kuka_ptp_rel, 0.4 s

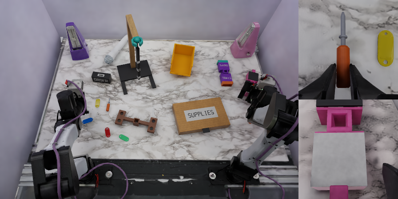R joints -25 102 30 52 -6 -3, 394 -461 38, 89 -28 -35, -30 -95 0, 84. L joints 13 63 20 12 8 4, 305 354 65, 84 5 -53, 6 -100 0, 13. Camera -175 60 936, 50 -1 -87, 0 -100 1

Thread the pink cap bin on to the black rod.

R: PTP_REL {A1 0.20, A2 4.33, A3 0.05, A4 5.25, A5 0.10, A6 -0.04}
R: GRIP(84.0)
L: GRIP(0.0)
